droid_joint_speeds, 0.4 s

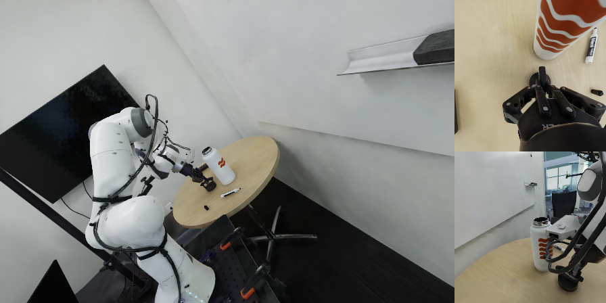R joints 54 41 24 -104 -49 130 -54, 219 595 57, 33 -10 -94, -30 -96 0, 17. Camera 269 -598 598, 12 92 -37, 77 -32 -55

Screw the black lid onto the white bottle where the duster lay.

[-0.09, -0.31, 0.13, -0.07, 0.20, -0.17, -0.22, 1.00]
